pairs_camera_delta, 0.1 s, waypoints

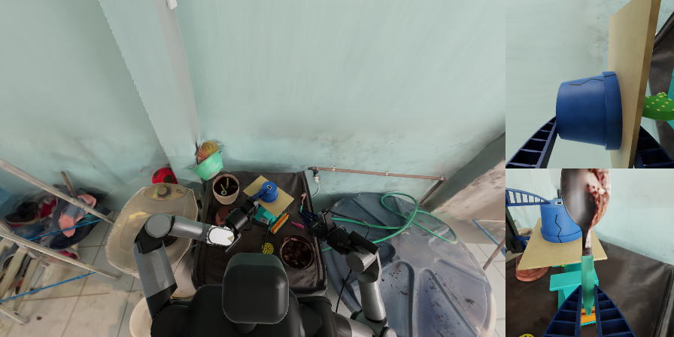R 228 207 923, -60 -42 68, 79 -45 42, 13. L 56 126 958, 67 -54 50, -3 66 75, 68. Camera 1063, 1 -66 -75

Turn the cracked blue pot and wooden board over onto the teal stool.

R: position x=-1 y=+0 z=+0 rotation rx=+0.0 ry=-0.1 rz=+0.2 grip=-13 | L: position x=-1 y=-2 z=-1 rotation rx=+0.2 ry=+0.5 rz=-0.2 grip=-41
